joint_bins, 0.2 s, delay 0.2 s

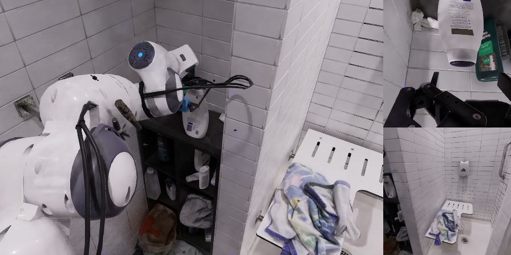R joints 23 20 -37 -102 -9 168 24, 793 -153 386, 70 -31 -64, 40 92 -1, 89. Camera -93 -169 915, 78 1 -63, 1 -100 0

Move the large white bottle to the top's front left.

116 139 138 139 133 129 124 255
